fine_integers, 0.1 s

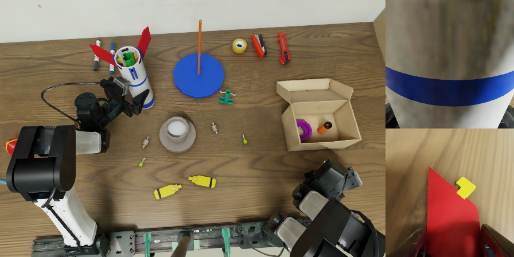R 135 -468 14, 18 -69 -70, -97 -26 0, 44. L 472 130 115, 73 -66 -15, -67 -74 1, 69. Camera 54 -25 835, 34 -2 -94, -7 -100 0
13534,-46821,1400,20074,-15460,8403,4383,47162,12952,11513,19444,-7425,16626,6862

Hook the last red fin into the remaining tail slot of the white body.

14227,-47366,3609,19844,-15444,8845,0,47316,13703,14416,19333,-7644,17209,2814
